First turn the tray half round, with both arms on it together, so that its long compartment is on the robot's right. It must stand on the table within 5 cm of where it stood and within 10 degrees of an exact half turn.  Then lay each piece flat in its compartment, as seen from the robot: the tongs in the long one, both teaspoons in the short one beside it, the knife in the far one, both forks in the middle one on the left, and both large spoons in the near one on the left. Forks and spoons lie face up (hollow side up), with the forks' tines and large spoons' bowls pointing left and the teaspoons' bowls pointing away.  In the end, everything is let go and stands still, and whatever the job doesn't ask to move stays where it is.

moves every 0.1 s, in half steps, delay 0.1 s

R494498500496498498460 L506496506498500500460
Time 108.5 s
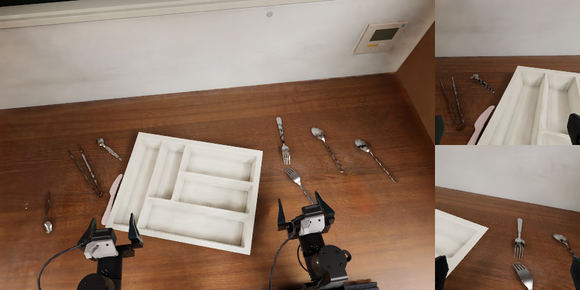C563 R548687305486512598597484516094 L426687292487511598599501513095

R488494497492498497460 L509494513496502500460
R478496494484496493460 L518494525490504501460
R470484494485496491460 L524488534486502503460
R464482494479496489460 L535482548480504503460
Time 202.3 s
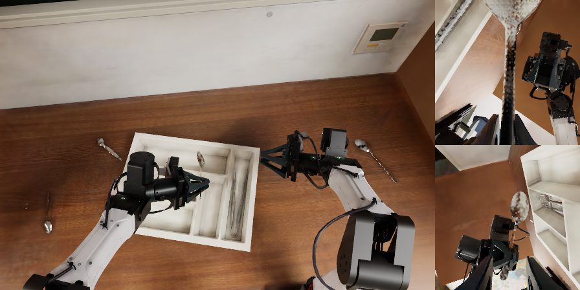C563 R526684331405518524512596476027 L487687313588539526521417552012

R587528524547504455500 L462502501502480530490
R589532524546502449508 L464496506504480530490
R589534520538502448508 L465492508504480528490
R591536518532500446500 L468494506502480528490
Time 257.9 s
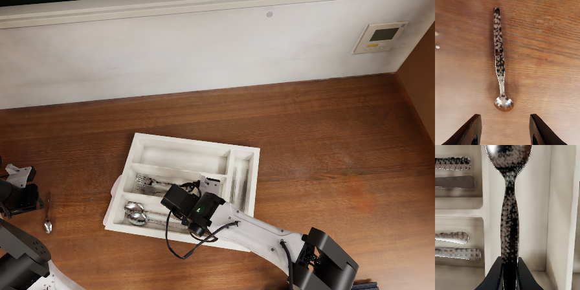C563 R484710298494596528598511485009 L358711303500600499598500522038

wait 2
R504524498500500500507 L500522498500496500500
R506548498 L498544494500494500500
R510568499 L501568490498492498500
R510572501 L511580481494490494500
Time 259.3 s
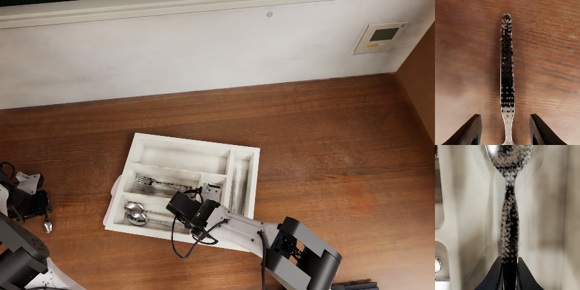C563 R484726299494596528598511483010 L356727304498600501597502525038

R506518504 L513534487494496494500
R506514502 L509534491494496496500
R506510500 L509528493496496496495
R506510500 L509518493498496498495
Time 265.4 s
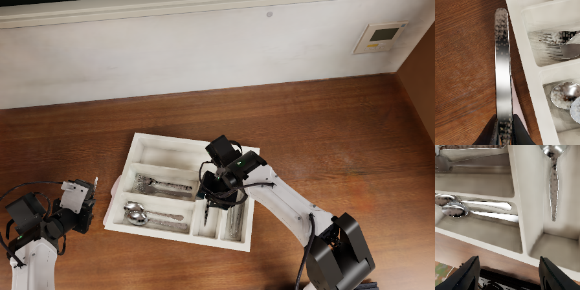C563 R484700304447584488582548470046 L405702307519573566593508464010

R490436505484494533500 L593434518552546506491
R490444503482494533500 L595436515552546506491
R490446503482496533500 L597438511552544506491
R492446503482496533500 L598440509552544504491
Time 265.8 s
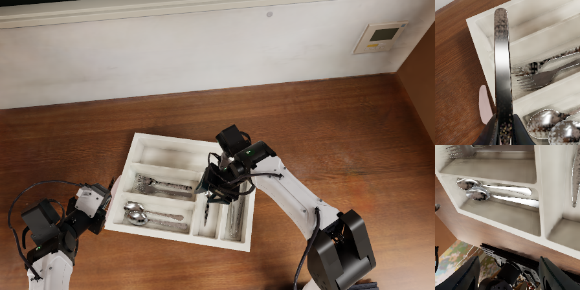C563 R483693306435573480575557466046 L418697309531557576585520450010

R492442503482496533500 L600442507550544503491
R492442505482496533500 L600444505546544501491
R492440505482496535500 L600446501544542501491
R492440505482496535500 L600448499544540501491
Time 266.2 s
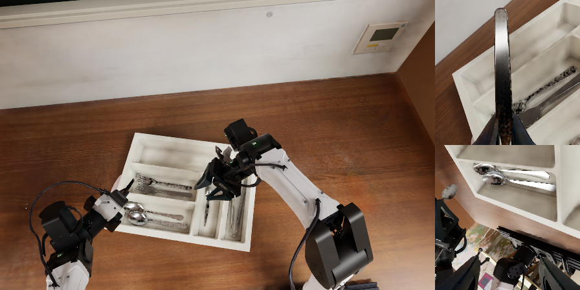C563 R483689307426561473567562459046 L432693311546539580572536441010

R492438505484496535500 L600450499542540499491
R491436507484496535500 L600454497540538499491
R491434507484498535500 L598464499534536498491
R489434509484498535500 L596472497530534498491
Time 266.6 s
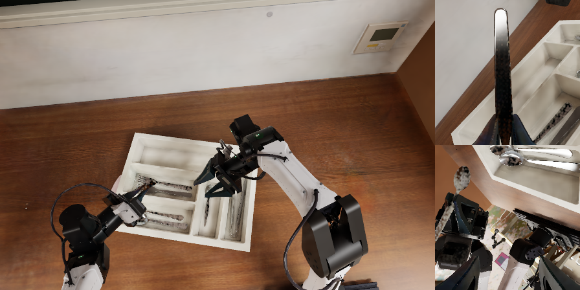C563 R483684307419547466558566452046 L447686312560520577559554440010

R488432505484498535500 L592474498528532498491
R484432505485498537500 L592474500528530500491
R482440501488500531500 L588476502526528500491
R484450499490500525500 L576476503522522500491
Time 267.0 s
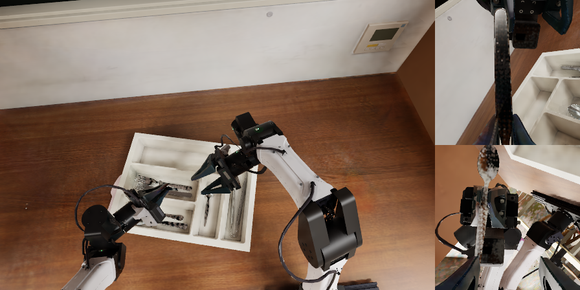C563 R481678308413532462549568446046 L463684312574507567548564440010

R488460495491500519500 L558476506518514499491
R492470495493500514500 L533472510516508499491
R494476496493500508500 L515470513512502501491
R498482496494500506500 L507470513512500501491
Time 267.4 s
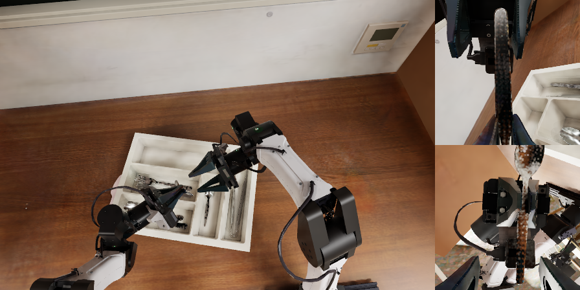C563 R479674308411524461543571444046 L471685311580504560543567439010

R498482496494500504500 L507466513512500501491
R487484487494500504500 L507464513514500499491
R479486481 L507464513514500499491
R478486470492498499500 L503466512512500501491
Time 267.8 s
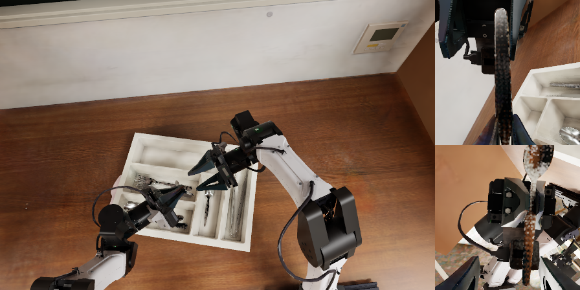C563 R478675309410522462541572445046 L471685311580504560543567440010

R483476463490498497500 L501476508508500501491
R486468467 L502482504506500500491
R490470471 L502488500
R490474471 L500492500
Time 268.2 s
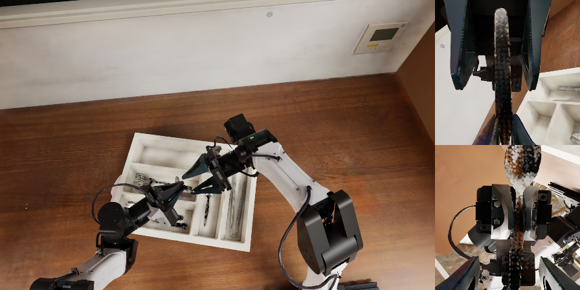C563 R475675307410522461541571444046 L472682312580502560543569442010

R488476471 L500496500
R492478473
R494478476
R496478478
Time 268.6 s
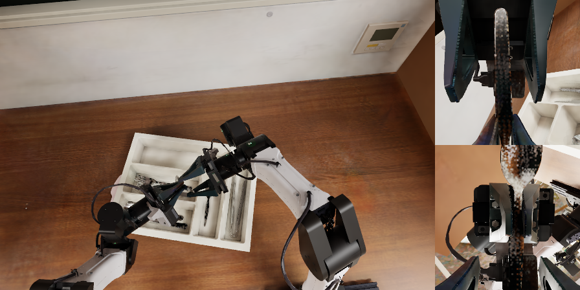C563 R473675305410521461541570442046 L472681312580501560543570442010

R496478478
R499478480
R501478482
R501480484
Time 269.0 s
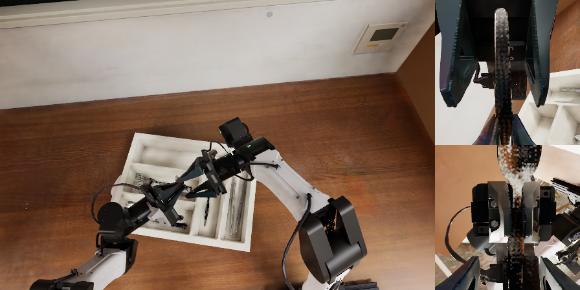C563 R472675305410521461542569441046 L472681312580501560543570442010

R501480484504500500460
R501480484504498500460
R501482488504500500476
R499484492504498502491 L500506496
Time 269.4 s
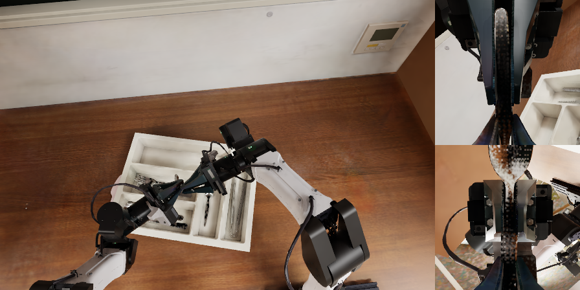C563 R472674304410522461542569441010 L472680313579500561543570444010

R499486492502498502491 L500508498
R499488492500498502491 L500510498
R498488494 L500510498
R498490494 L500510498
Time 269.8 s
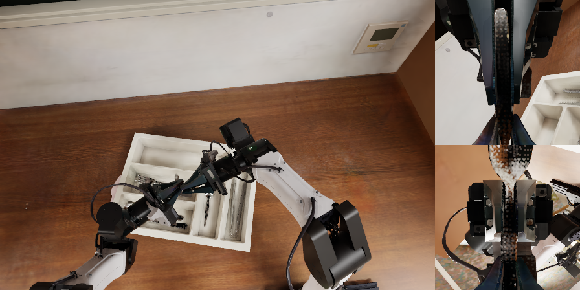C563 R472674303410522462542570442010 L472680313579500561543571444010

R498490496 L500510500
R498490496 L500510500
R498490496 L500510500
R498490496 L500510500
R498490496 L500510500
R498490496 L498510500
R498490496 L498508500
R498490496 L500508500
R498490496 L498508500
R498490496 L498508500
R498490496 L500508500
R498490496 L500506500
R498490496 L498506500
R498490496 L498506500
R498490498 L498506500
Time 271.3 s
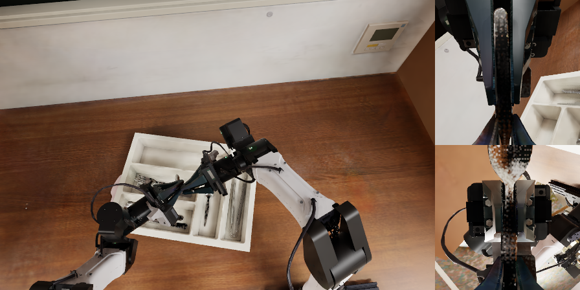C563 R472674303410523462543569442010 L472680312580500560543571443010

R498490496 L500506500
R498490498 L500506500
R498490498 L498506500
R498490498 L498506500498500500520
R498490498 L498506500498500500520
R500494500 L500506500498500500515
R505512516502504496491
R505512516504504496491
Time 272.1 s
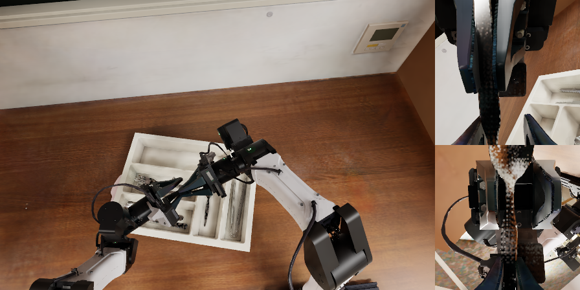C563 R471671301411519459542569442010 L472681312580501560542571443029

R505512516506504496491
R514512523506504496491 L481498487
R524508528506504496491 L464500473
R531524522513504493491 L446504466486492499500
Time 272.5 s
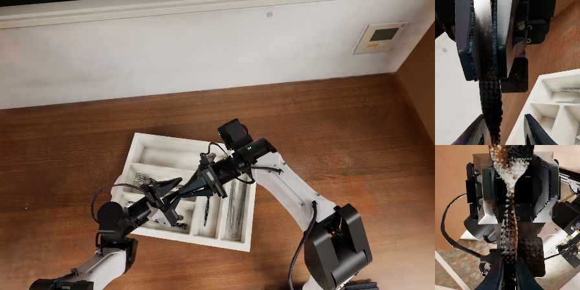C563 R472669299412519457543568441010 L471681312579501561543571444030

R536554527519506483491 L444506462472488500500
R534574524526506472491 L448500466470486502500
R531588516527506458491 L449480480482484505500
R528600508528506448491 L448472494487484507500
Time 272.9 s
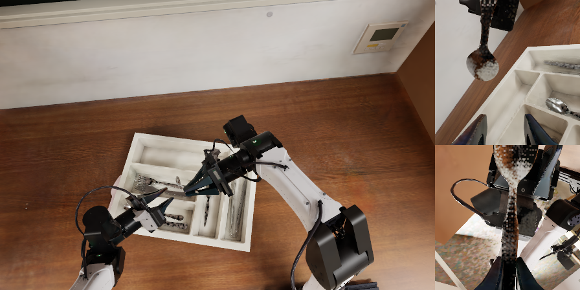C563 R475667300411520458542573446010 L460689307572519567550552431030

R530600506528506442491 L447464508489482509500
R532600504526508438491 L447456518493480512500
R532604500524506436491 L446454522493478512500
R532606498525506434491 L444458524491478513500
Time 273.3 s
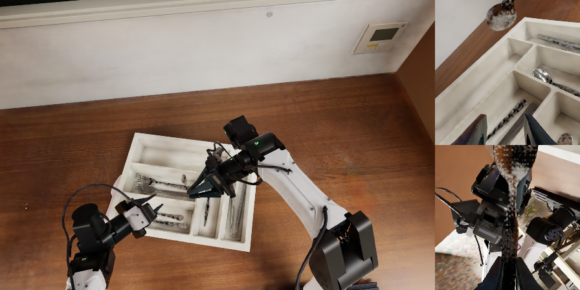C563 R477672299415537463551574457010 L452694305564536568558535426030

R536608500525508434491 L444460524489476513500
R538606501525510432491 L444460526489476515500
R542608501521512431491 L444464526485476513500
R546610501519512429491 L442468528483476513500
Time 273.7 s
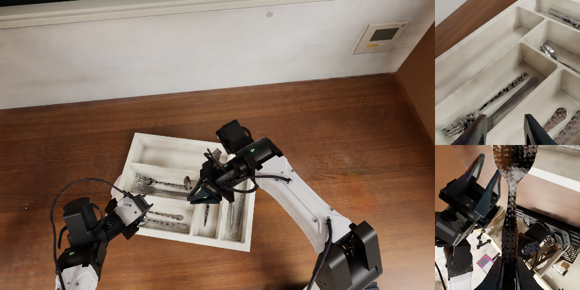C563 R477676297423556469564570468010 L445696305554553566567522429030

R550614503519514429491 L442474530481476513500
R552612506521516429491 L442476530479474513500
R554608506523516429491 L442476530479474511500
R556606508525516430491 L442478530479472511500
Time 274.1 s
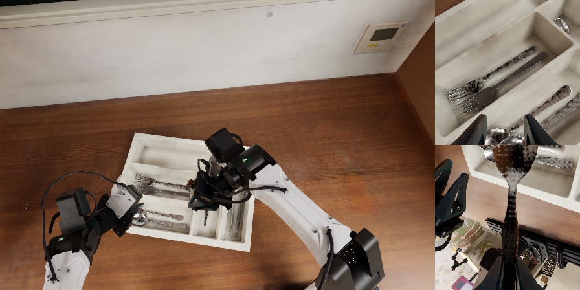C563 R478681295435572475576561476010 L437698305543569558574510434030

R557604512525518430491 L442480530477472510500
R559604514527518430491 L440480530475470510500
R563600514527518430491 L438482530475470510500
R565598515529518430491 L438482532477470510500
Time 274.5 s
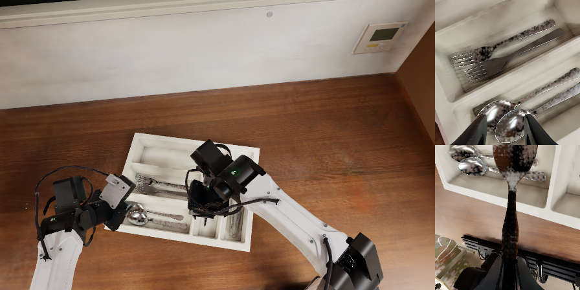C563 R478686292449584484586549483010 L430701306533583545582498443030

R567596517531520430491 L438486532475470508500
R569596517531520430491 L438486532475470508500
R571594521533520430491 L438488532475470510500
R573596523535520428491 L436492532475470510500
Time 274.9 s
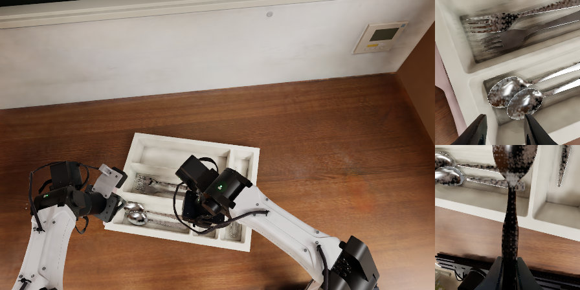C563 R479691290463593494593536488010 L422704306525593528589489457030

R573598523535520428491 L436494532475468510500
R574602525533518428491 L436496532477470510500
R574600527533518432491 L440496532481472511500
R574590529530518438491 L448494530487478509500
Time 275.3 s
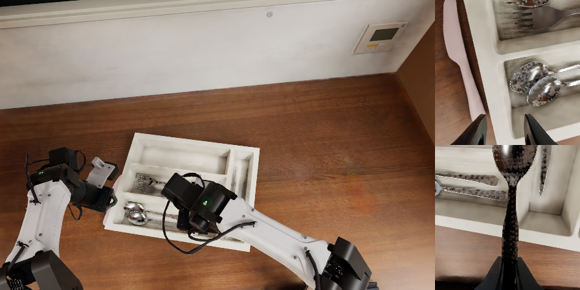C563 R479696288479598506597522491010 L414708308519598510595484472030

R570580529530518442491 L456492529493480510500
R568574531528516448491 L464492528497484508500
R566570531526514450491 L470490526500486506500
R566566531523514451491 L472490524500488506500
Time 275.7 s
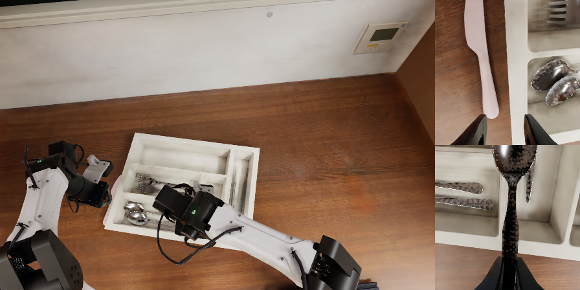C563 R480700288489599513599512491010 L409711308516599500597485482030

R564566528523514453491 L472490526500490504500
R562562528523512455491 L474490526500490504500
R562560528525512456491 L474492526502490504500
R562558530523512457491 L478488525506492504500
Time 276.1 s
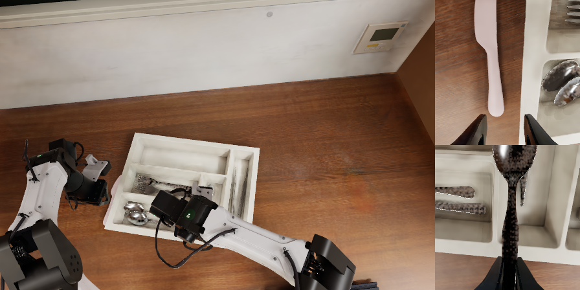C563 R481702287495599516599507490010 L407713309515599494598484487030

R562556530521512459491 L482482525508494505500
R562552530519512461491 L486478523510496505500
R562550528519510463491 L486480525512496505500
R560550528519510463491 L488480523512496503500
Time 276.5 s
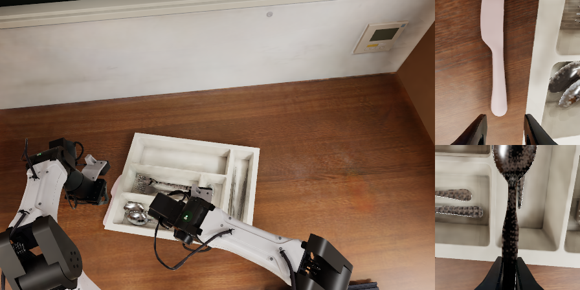C563 R482704288498599517599504489010 L406713309514599492598485489030

R552540528518508467491 L488480523512498503500
R538518531520506477491 L491482521510498503500
R526500530519504485491 L495486516508498501500
R518494527517502491491 L497492508
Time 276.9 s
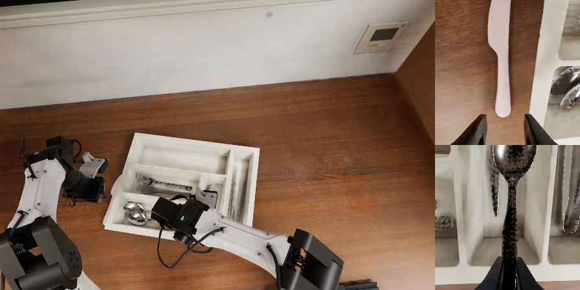C563 R487710288510598518599493486010 L405712311513599495598486490030

R513494521515500493491 L500494504
R509496517510500495491 L502494504
R505496510506500496491 L502494504
R502498506 L502496504
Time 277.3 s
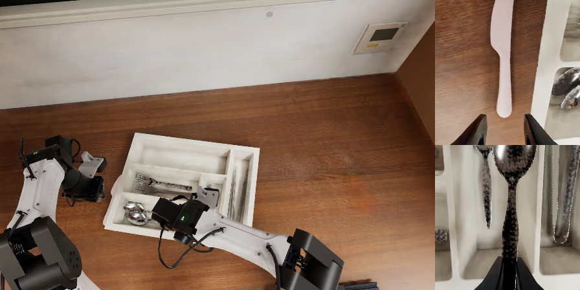C563 R489710291514596524598490485010 L404712311514599495599486490030

L502496504
L500496504
L500496502
L500496502
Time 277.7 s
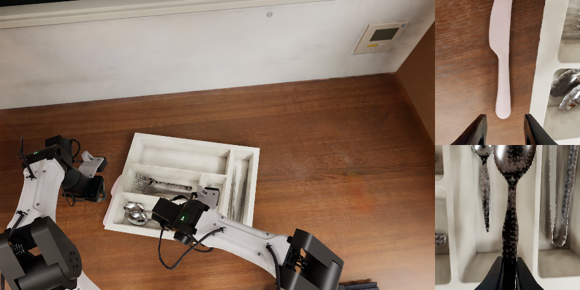C563 R489709291514596525598489485010 L405711311514599496598486490030

L500496502
L500496502
L500496500
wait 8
R500520500500500502507 L504524494
R504544500 L509548489
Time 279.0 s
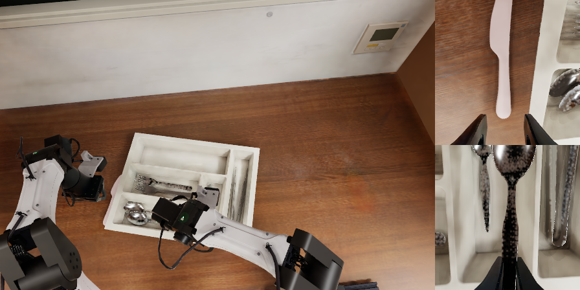C563 R489710291514596525598489485010 L404711312513599498599486490030

R510564501 L516572477494498500500
R516568499 L520580469488498497500
R514560501 L518574471488498497500
R514538501 L516556473488498497500
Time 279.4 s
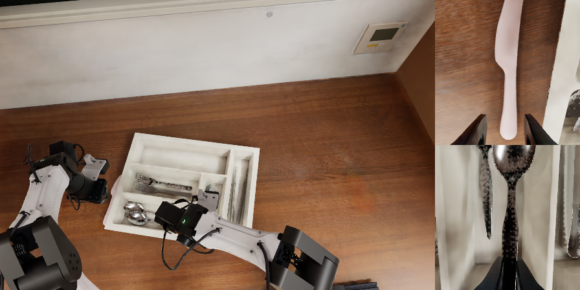C563 R489718291513596525598491485010 L404718313512599503599489491030

R512534501 L516556473486500495500
R512534503 L516556475486500495500
R512536503 L516560475486500495500
R514532501 L518562471484500495500
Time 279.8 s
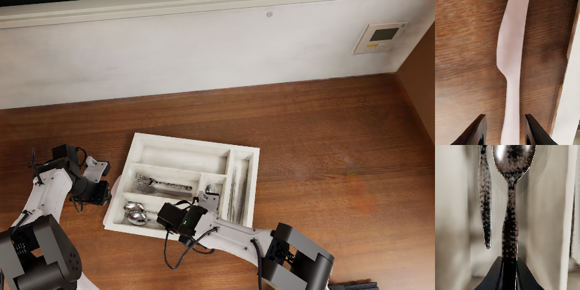C563 R489723292513596525598491485010 L404721313511599505599490491030

R510526503 L518562469482502495500
R508524505 L520562469482502495500
R508524505 L518560471482502495500
R510518503 L518558473482502495500
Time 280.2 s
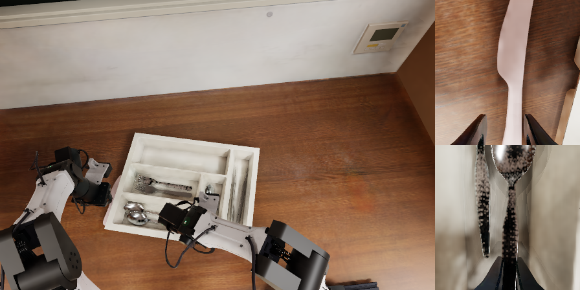C563 R489726292513596525598490485010 L404725313511599505599490492030

R510514501 L518556477482502495500
R510510501 L518552475482502495495
R510510501 L518546475484502495495
R510510499 L516542475484502495494
